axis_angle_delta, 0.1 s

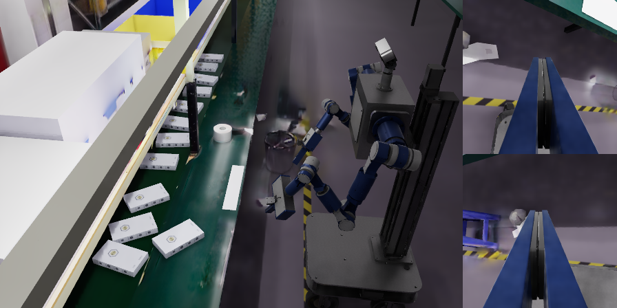R 379 -33 145, 50 35 -79, 3 -92 -39, 0. L 492 324 139, 38 -33 -86, 17 -89 42, 0. Base. Camera 494 1624 1305, 10 -82 -56, -99 -12 0

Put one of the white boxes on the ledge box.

right position: 0.0 0.0 0.0
left rotation: -0.44 -0.90 -0.02 0.1
base: 1.0 -0.2 0.5
